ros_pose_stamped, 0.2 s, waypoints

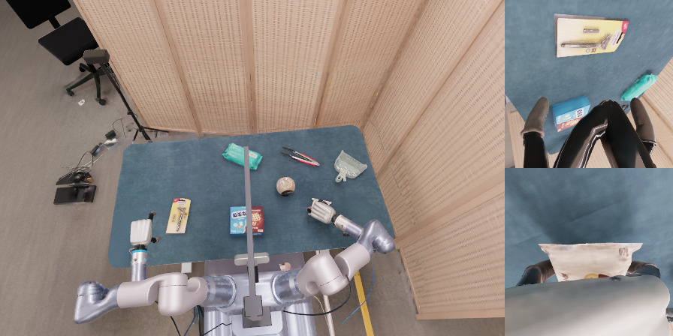R 359 -358 51, 37 -15 -91, 40 91 2, 73, tips -9 79 133, -20 141 144, -23 82 89, -39 73 79, -55 74 71. L 302 402 186, 43 -53 -74, 89 11 44, 96, tips 29 66 138, 42 150 141, 34 79 81, 48 76 68, 58 79 49. Camera -107 -15 1403, 48 -2 -88, -8 -100 -2
right_pose: {position: {x: 0.3592, y: -0.3575, z: 0.0512}, orientation: {x: 0.204, y: 0.957, z: -0.035, w: 0.203}}
right_gripper: {position: 0.0726}
right_thumb: {thumb_x: -0.0088, thumb_y: 0.0789, thumb_z: 0.1330}
right_index: {index_x: -0.0205, index_y: 0.1411, index_z: 0.1442}
right_middle: {middle_x: -0.0229, middle_y: 0.0815, middle_z: 0.0887}
right_ring: {ring_x: -0.0391, ring_y: 0.0729, ring_z: 0.0794}
right_little: {little_x: -0.0553, little_y: 0.0737, little_z: 0.0707}
left_pose: {position: {x: 0.3024, y: 0.4019, z: 0.1860}, orientation: {x: 0.665, y: 0.653, z: -0.034, w: 0.362}}
left_gripper: {position: 0.0960}
left_thumb: {thumb_x: 0.0294, thumb_y: 0.0658, thumb_z: 0.1381}
left_index: {index_x: 0.0419, index_y: 0.1504, index_z: 0.1413}
left_middle: {middle_x: 0.0341, middle_y: 0.0792, middle_z: 0.0812}
left_ring: {ring_x: 0.0479, ring_y: 0.0757, ring_z: 0.0679}
left_little: {little_x: 0.0577, little_y: 0.0786, little_z: 0.0494}

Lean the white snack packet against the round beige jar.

right_pose: {position: {x: 0.3644, y: -0.3552, z: 0.0560}, orientation: {x: 0.277, y: 0.950, z: -0.018, w: 0.145}}
right_gripper: {position: 0.0692}
